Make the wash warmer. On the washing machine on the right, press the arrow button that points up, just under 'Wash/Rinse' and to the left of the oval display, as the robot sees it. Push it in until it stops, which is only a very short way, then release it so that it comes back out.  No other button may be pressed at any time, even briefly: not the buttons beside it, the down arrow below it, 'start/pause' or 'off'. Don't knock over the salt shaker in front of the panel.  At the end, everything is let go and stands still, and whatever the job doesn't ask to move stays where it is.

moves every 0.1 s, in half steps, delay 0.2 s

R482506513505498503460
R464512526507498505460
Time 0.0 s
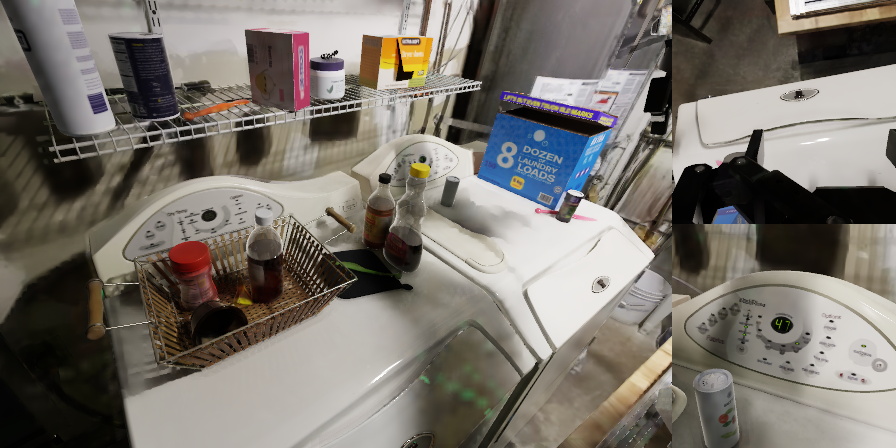C533 R667540408525595483411516458089e668466302

R429522552514496512460
R402532570519496515460
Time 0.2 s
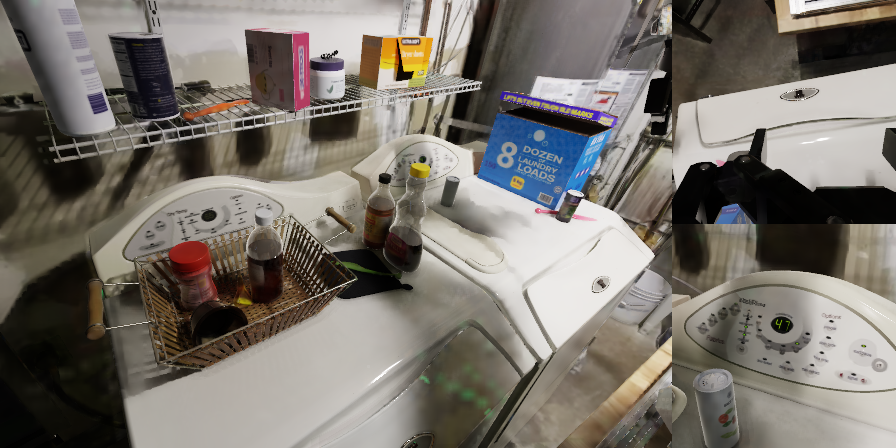C533 R666540409524596484411516457076e668466302

R378540586523496519460
R367544596525496520460
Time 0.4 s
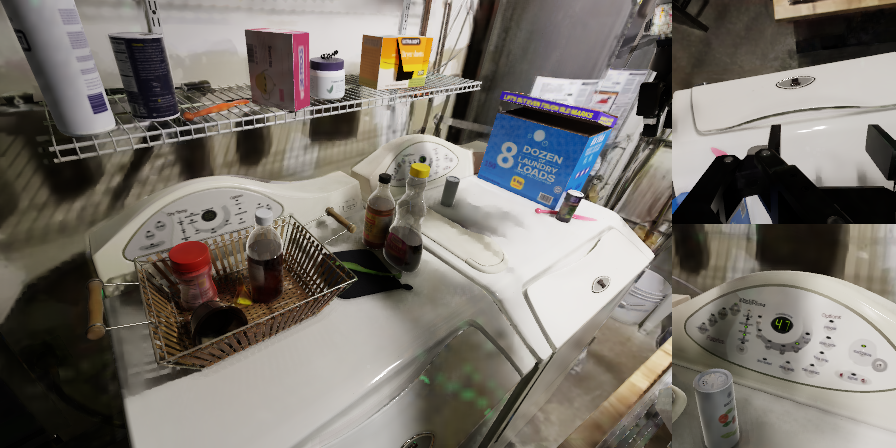C533 R660541414521597489411514456056e667466304

R364546600526496522460
R364548602526496522463
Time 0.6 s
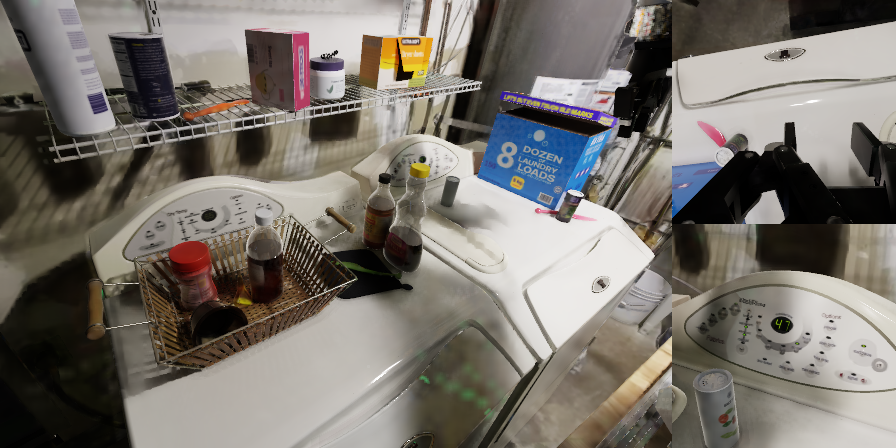C533 R650545420516599496412513455036e666465307

R366548604526496522473
R366548604526496522483
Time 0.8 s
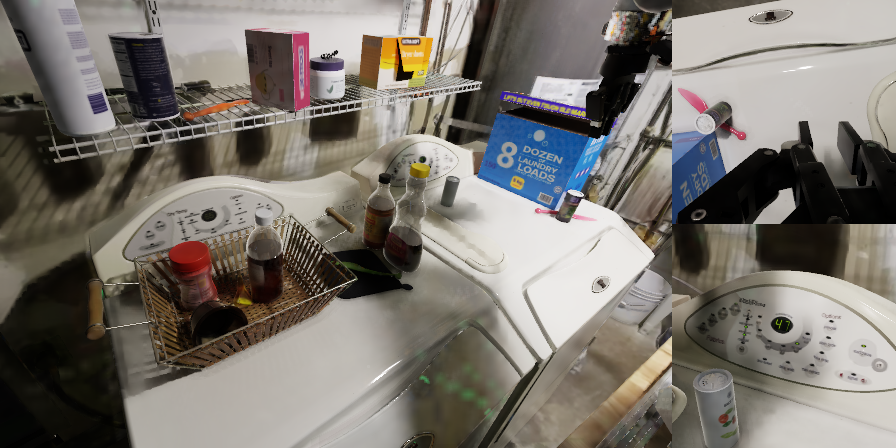C533 R640548428511599503412511454017e665465311

R367550606526496522493
R367550608526496522500
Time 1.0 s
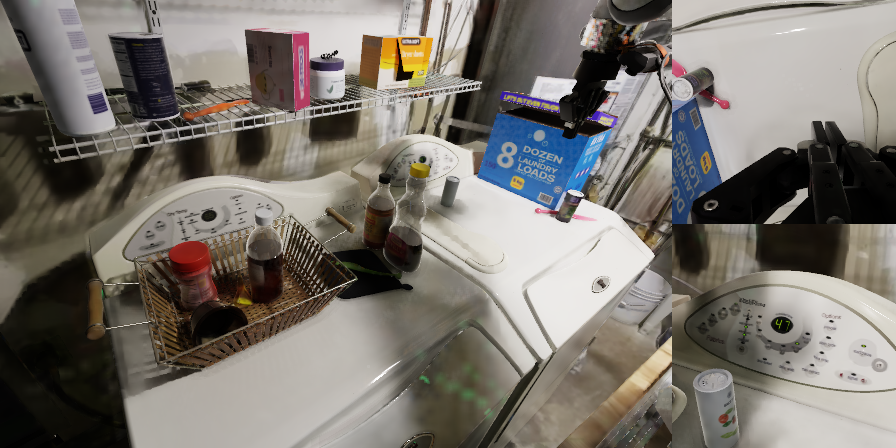C533 R630552435505599510412509453000e663465316

R368550612526496522500
R368550616524496523500
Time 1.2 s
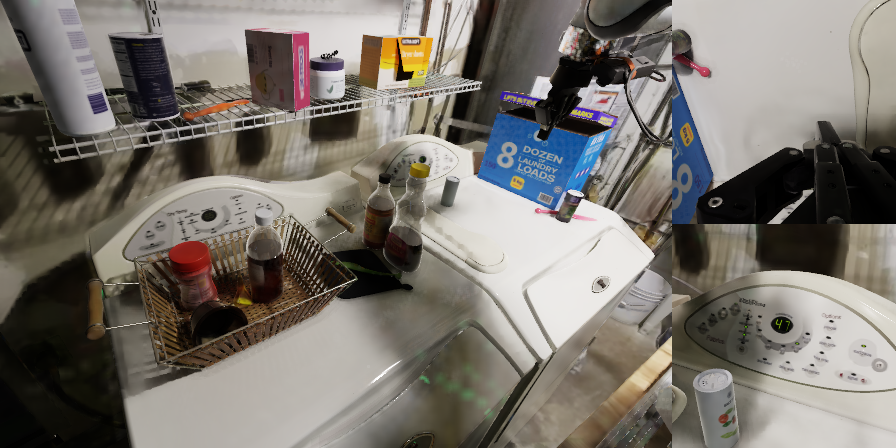C533 R620556443499598517413508452000e660465321

R371552619524496525500
R372554623526496524500
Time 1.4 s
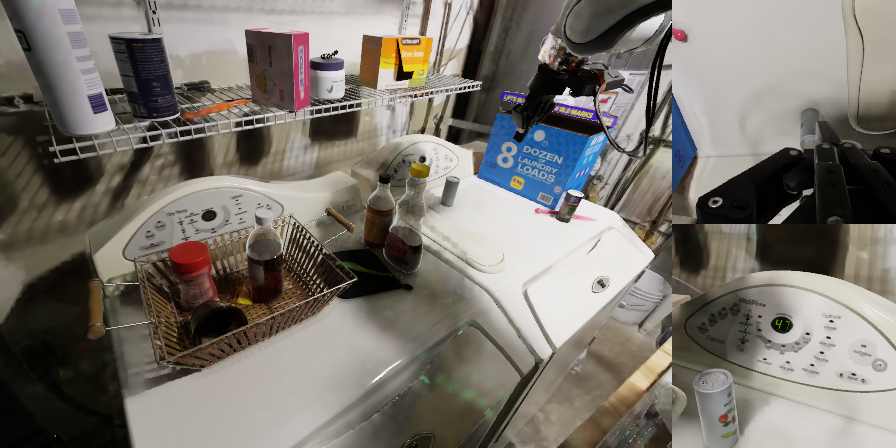C533 R611560450493597524413506450000e657466327

R374558625526494522500
R376562627526492522500
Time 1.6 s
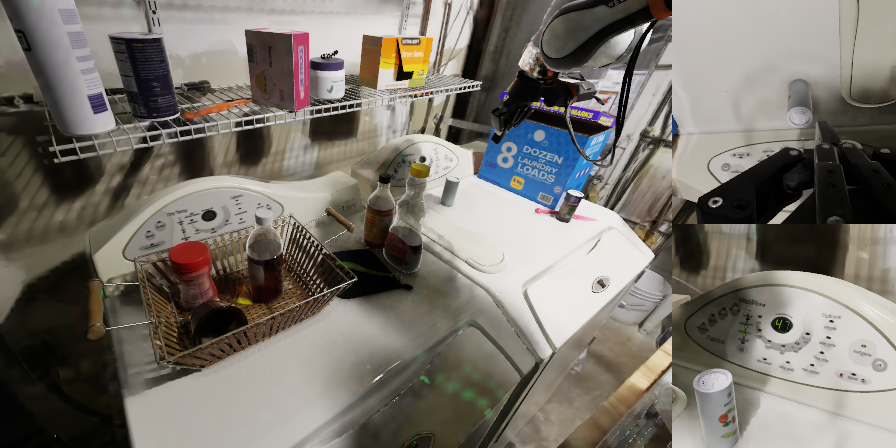C533 R602564458487594530413504451000e653467334

R384562625525490520500
R392562626525490520500
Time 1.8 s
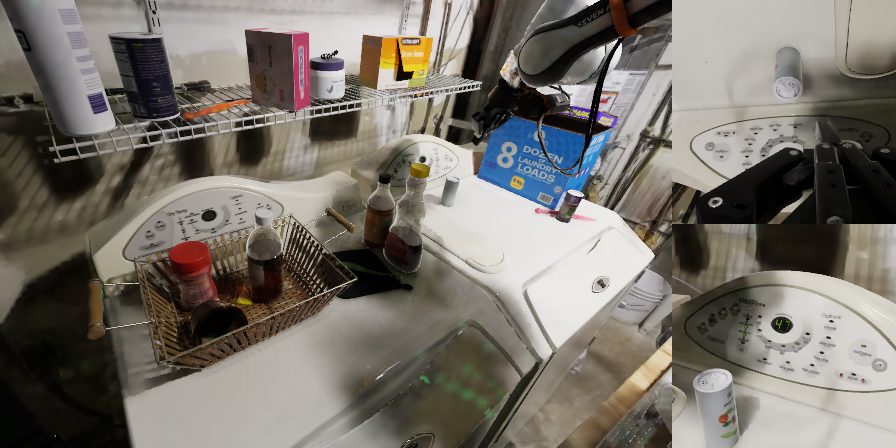C533 R593569466481591536414502450000e648470342

R409558617523492517500
R422554609523492515500
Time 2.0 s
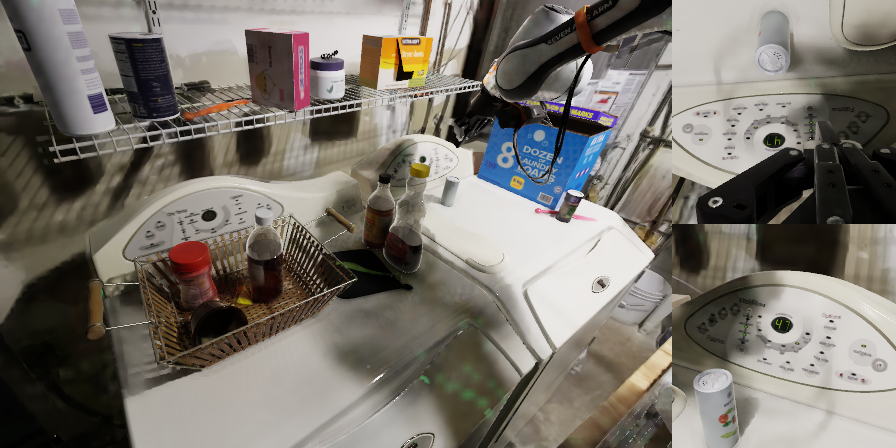C533 R584574474476588541415501448000e644474349

R440542594516494512500
R454532582511496508500
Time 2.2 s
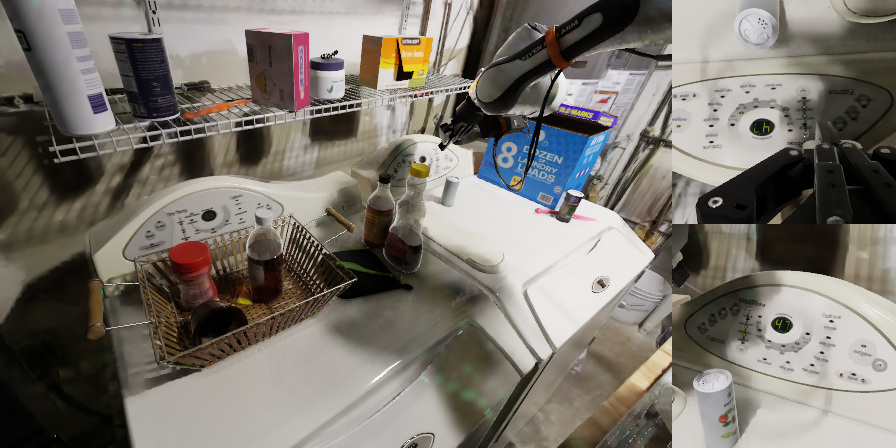C533 R577580482471584546415500447000e639479358

R469518563509496507500
R477506548507498505500
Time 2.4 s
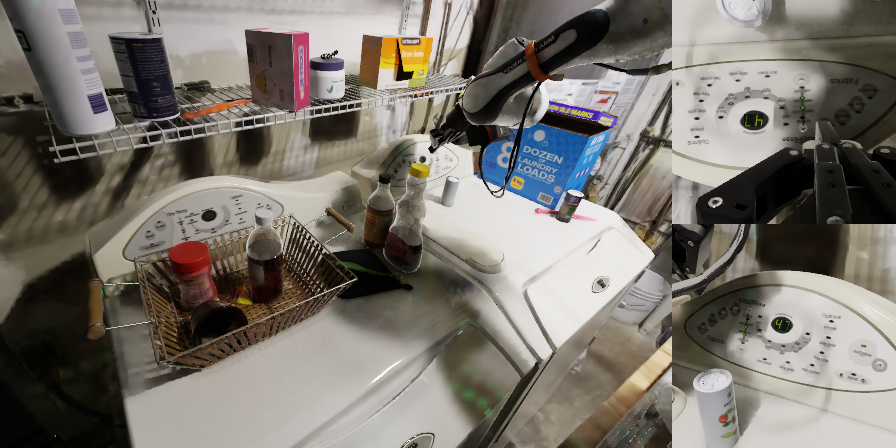C533 R575583485470583547416500446000e638482361

R485498533505498503500
R492494524
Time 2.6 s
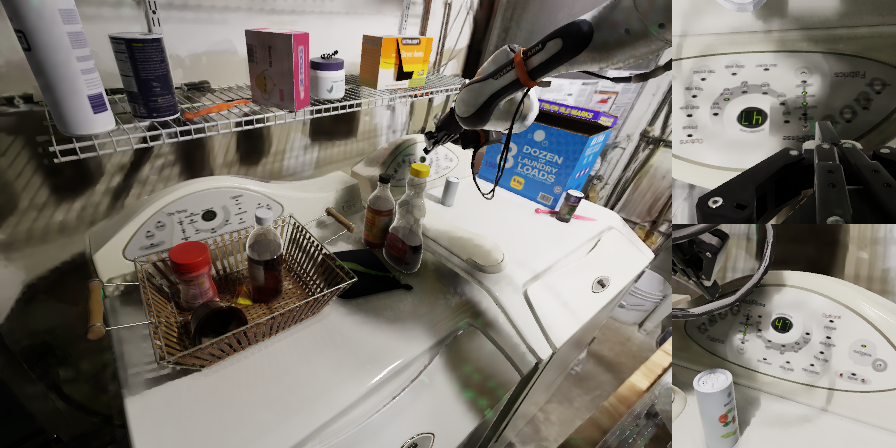C533 R573584488469582548416500446000e637485364

R493492517
R496492513
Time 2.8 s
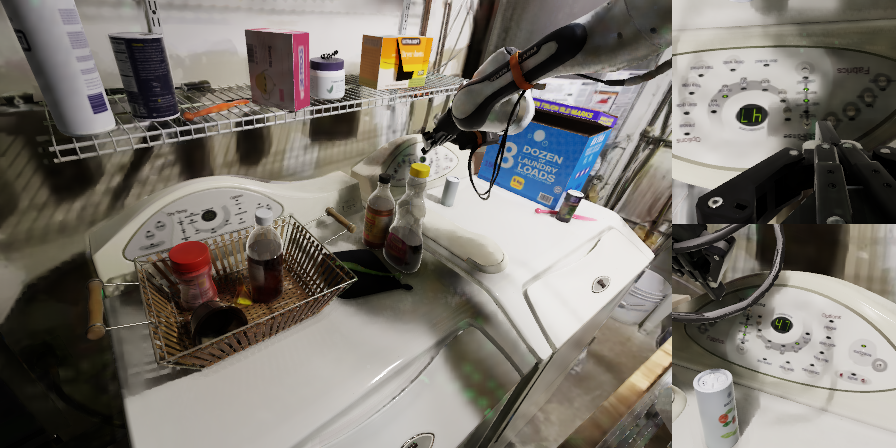C533 R572585490469582549416500446000e636486365

R496494511
R496494511
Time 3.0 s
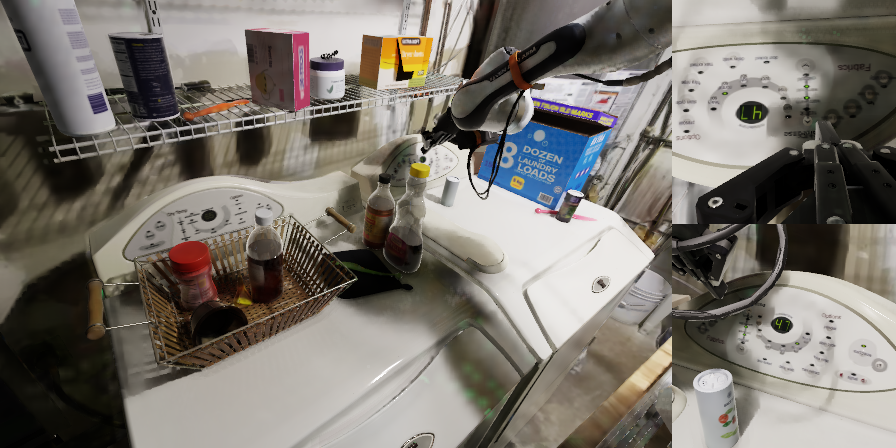C533 R572584490469582549416500446000e636486365

R498496510
R499498508
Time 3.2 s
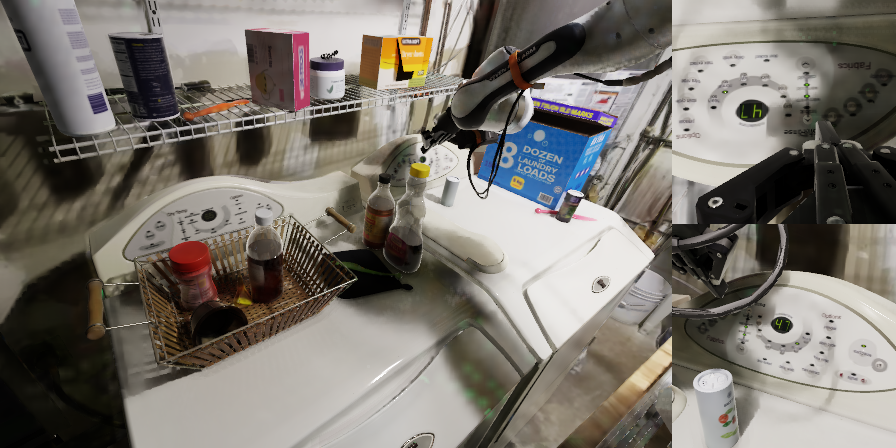C533 R572584490468581549416500446000e636486365

R501500504
hold
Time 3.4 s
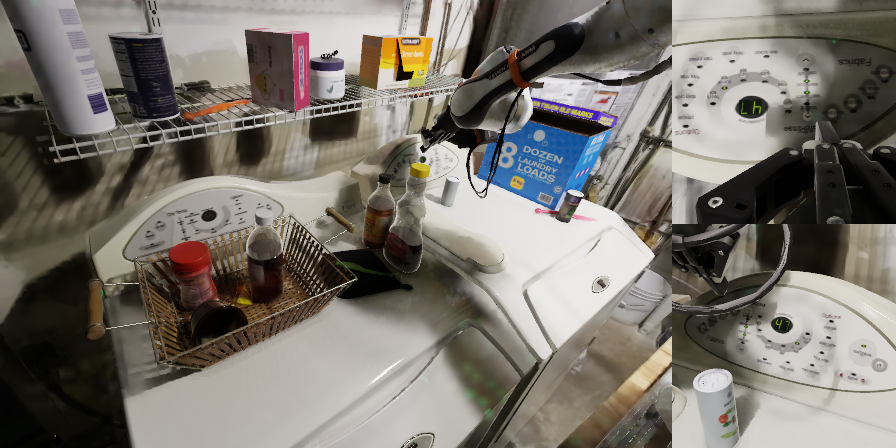C533 R572583491468581549416500446000e636486366

hold
hold
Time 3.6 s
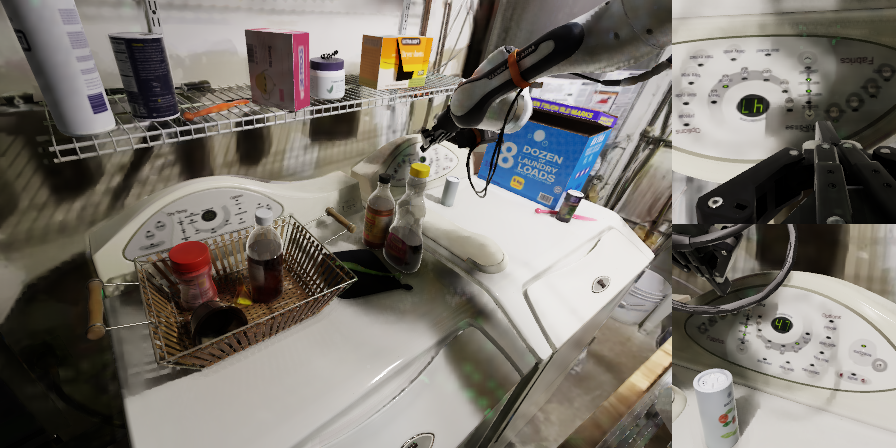C533 R572584491468581549416500445000e636486366

hold
hold
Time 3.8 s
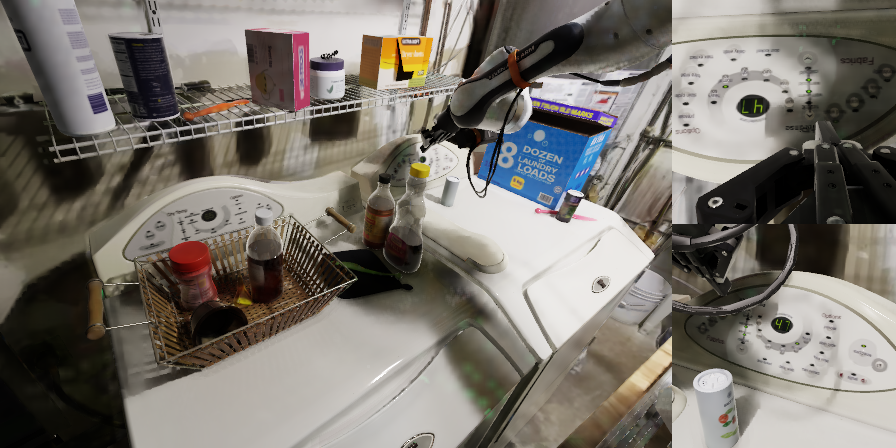C533 R572584491468581549416500445000e636487366

hold
R495512509
R491526520
R486542528
R482552537
R480552540
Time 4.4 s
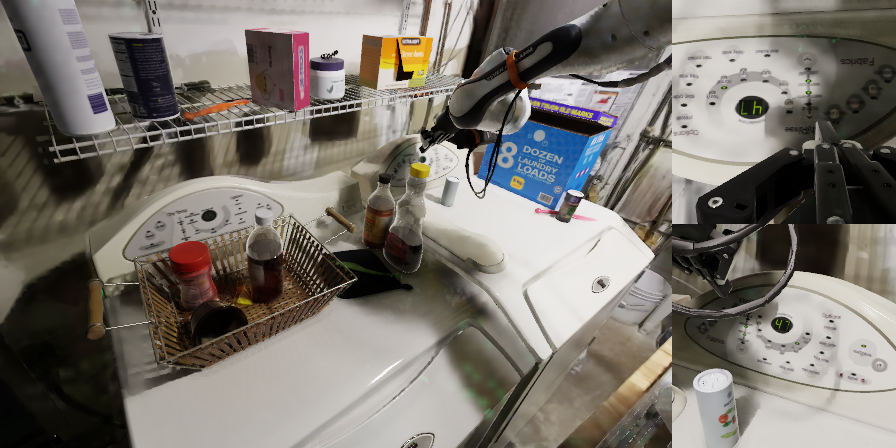C533 R571586492468581549416500445000e636488368

R478548540
R479538536
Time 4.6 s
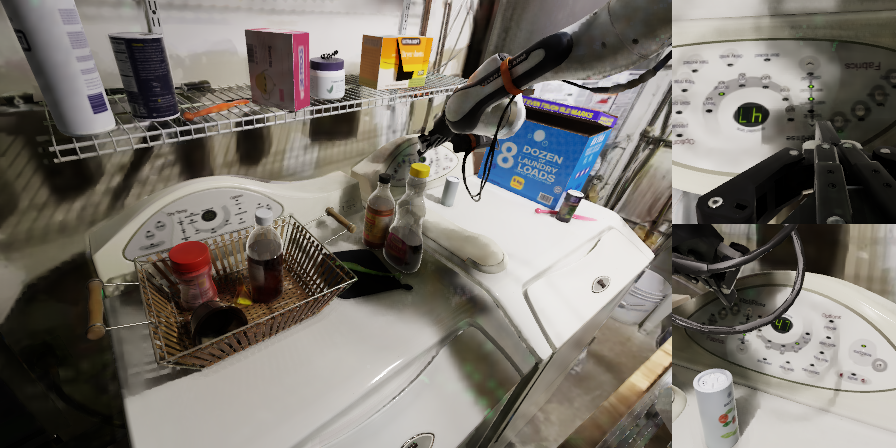C533 R570590494468581548416499446000e635491370

R482528529
R484518525
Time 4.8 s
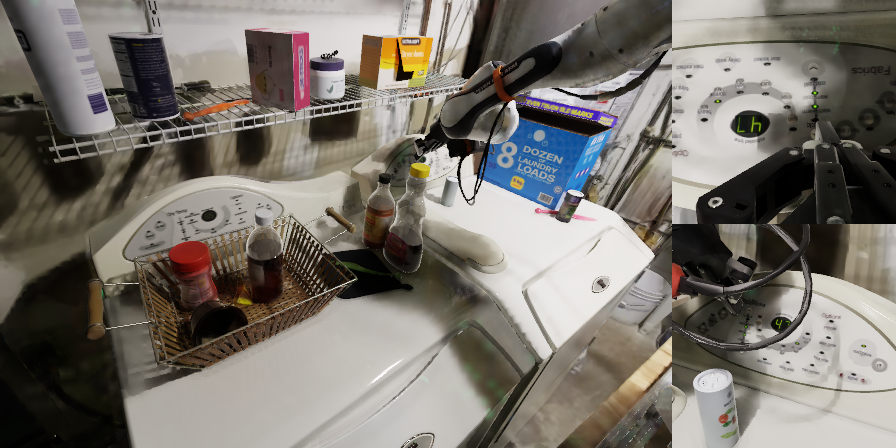C533 R569593497468581548416499446000e633494372

R485514521
R486508516
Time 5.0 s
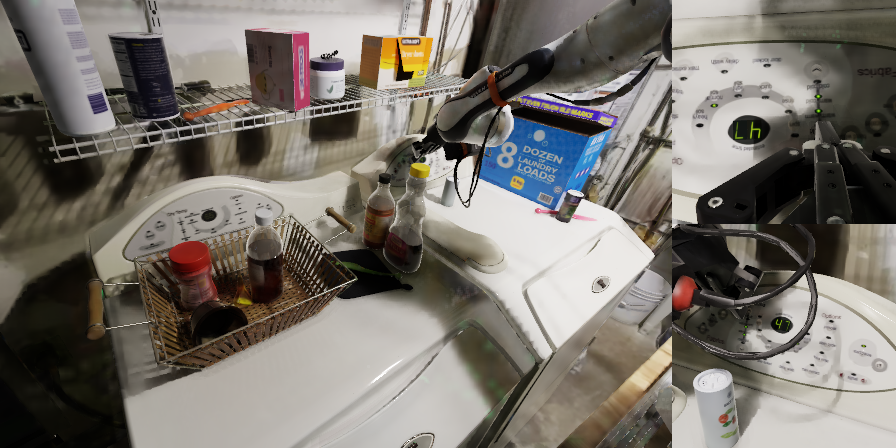C533 R568595498468581549416499446000e633496374

R488506512
R491504507
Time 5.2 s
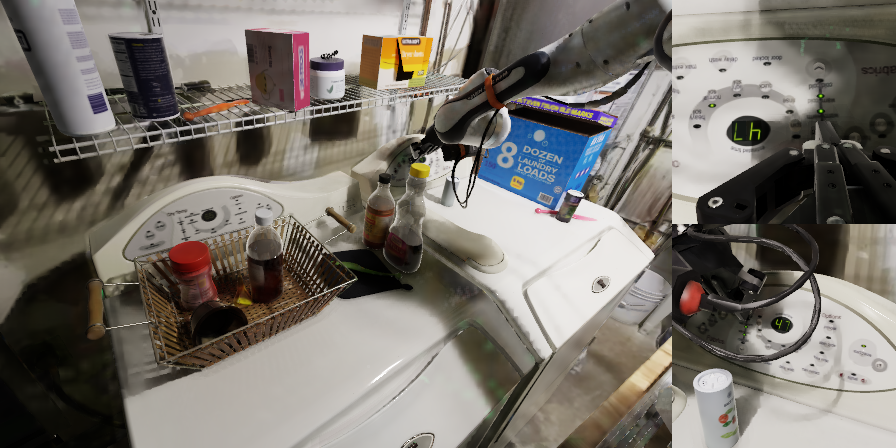C533 R568596500468581549416499446000e632497375

R493502505
R494502503
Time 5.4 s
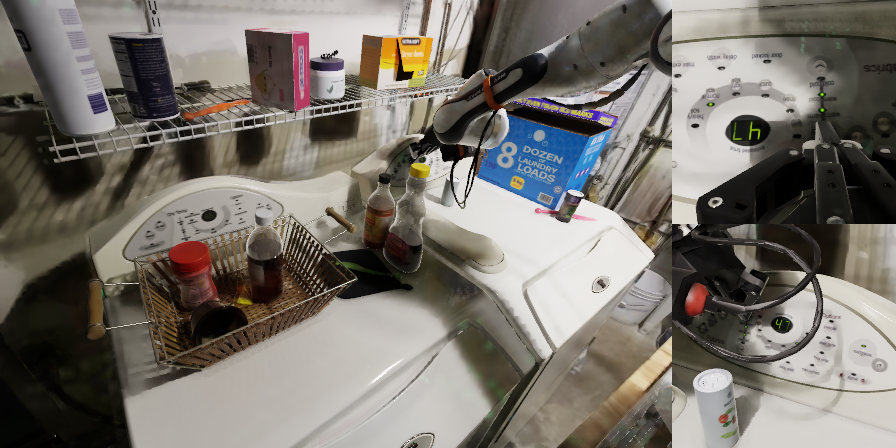C533 R567596500467581549416499446000e632498375

R494502503
R494502503
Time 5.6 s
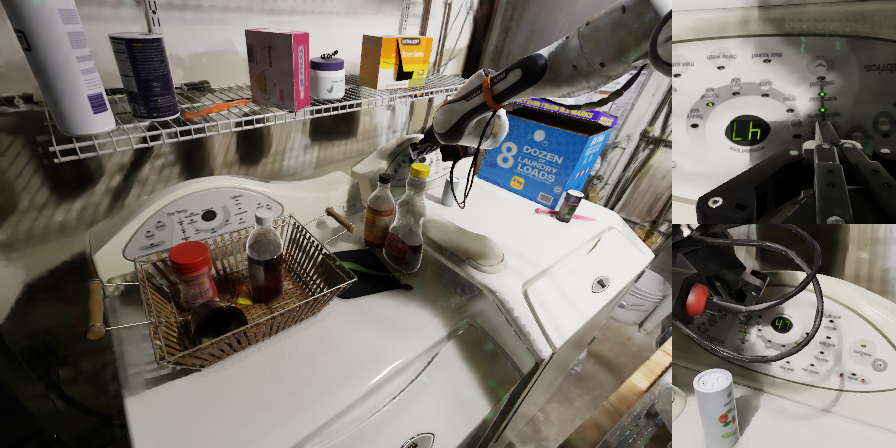C533 R567596500467581549416499446000e632498375

R494502503
R494502503
R494502503
R494502503
R494502503
R494502503
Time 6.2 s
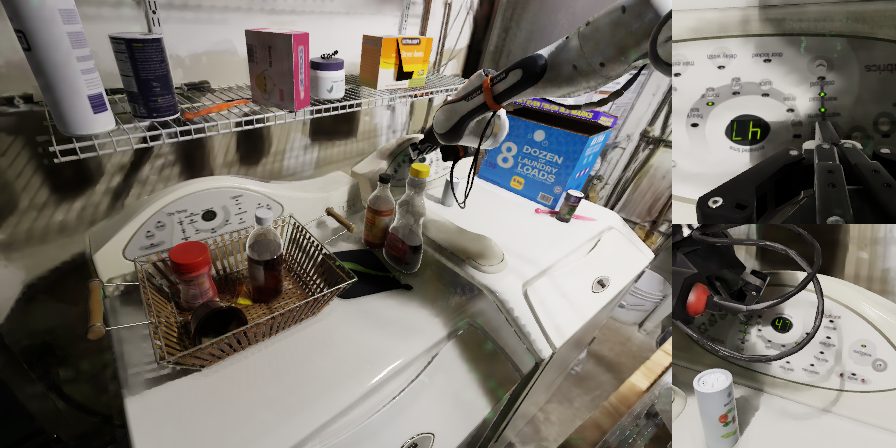C533 R567596500468581549416499445000e632498375

R494502503
R494502503
R502492490
R511482478
R526464458
R540444435
R554428417500500498540
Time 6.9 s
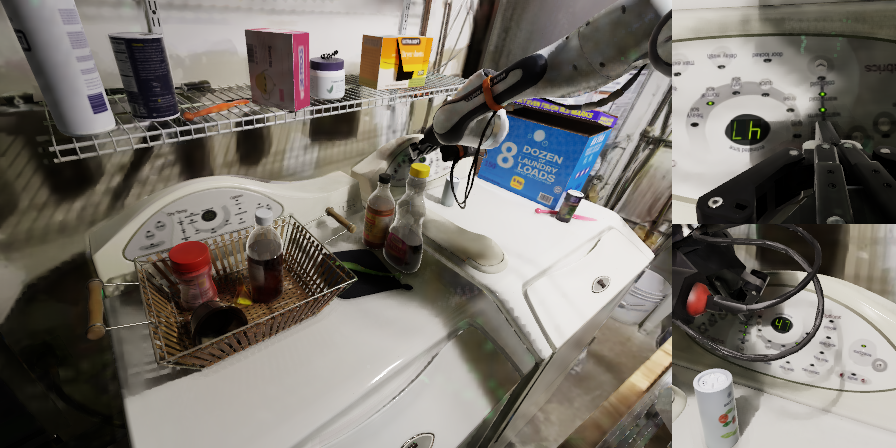C533 R567596500468581549416500445000e632497375

R563418401498500498540
R564424403498500498540
